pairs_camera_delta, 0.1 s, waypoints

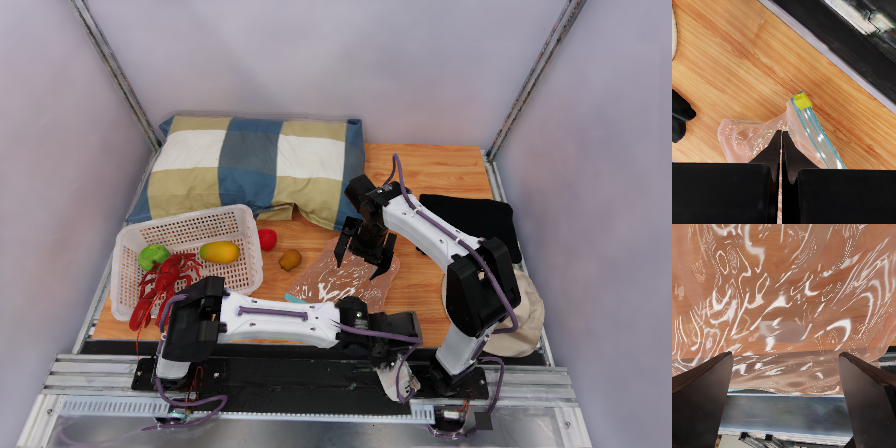R 50 106 882, -17 51 84, 94 35 -2, 80. L 109 243 812, 39 39 84, -81 58 10, 0. Camera 919, 2 -54 -84

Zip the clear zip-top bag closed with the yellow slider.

R: position x=+0 y=+4 z=+11 rotation rx=+0.1 ry=+0.4 rz=-0.2 | L: position x=+1 y=+14 z=+3 rotation rx=-2.9 ry=+1.8 rz=+2.3 grip=+1
